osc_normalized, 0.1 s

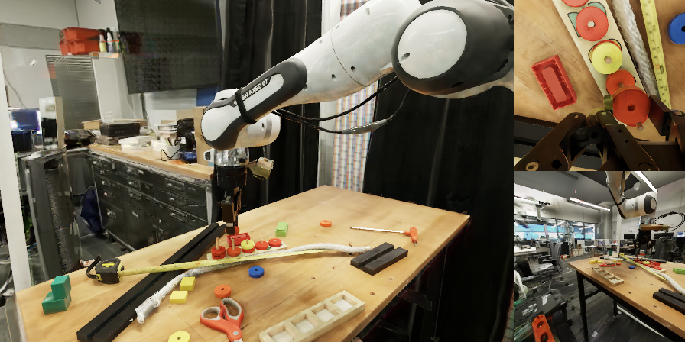R 711 11 87, -1 3 -100, -65 76 3, 35. Camera 122 471 407, 71 -67 -22, -69 -72 -3

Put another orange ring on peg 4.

[-0.001, 0.004, -0.012, -0.001, -0.001, 0.007, 1.00]
